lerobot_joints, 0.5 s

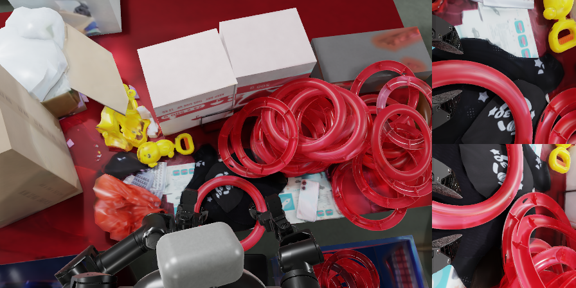R joints 28 -21 3 -132 -9 53 11, 346 -205 39, 62 24 -75, 37 -93 0, 57. L joints -9 33 -49 -120 80 40 71, 321 51 39, 49 -9 -87, -19 -98 0, 58. Camera 79 -40 1384, 35 0 -94, 0 -100 0
{"right_j1.pos": 28.0, "right_j2.pos": -21.0, "right_j3.pos": 3.1, "right_j4.pos": -131.8, "right_j5.pos": -8.9, "right_j6.pos": 52.8, "right_j7.pos": 10.6, "right_grip.pos": 62, "left_j1.pos": -8.8, "left_j2.pos": 32.9, "left_j3.pos": -49.5, "left_j4.pos": -120.1, "left_j5.pos": 80.0, "left_j6.pos": 40.3, "left_j7.pos": 71.1, "left_grip.pos": 63}

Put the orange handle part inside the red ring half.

{"right_j1.pos": 30.9, "right_j2.pos": -21.7, "right_j3.pos": -0.9, "right_j4.pos": -138.4, "right_j5.pos": -10.7, "right_j6.pos": 56.6, "right_j7.pos": 11.9, "right_grip.pos": 75, "left_j1.pos": -8.5, "left_j2.pos": 33.8, "left_j3.pos": -48.0, "left_j4.pos": -125.0, "left_j5.pos": 84.2, "left_j6.pos": 41.5, "left_j7.pos": 75.9, "left_grip.pos": 63}
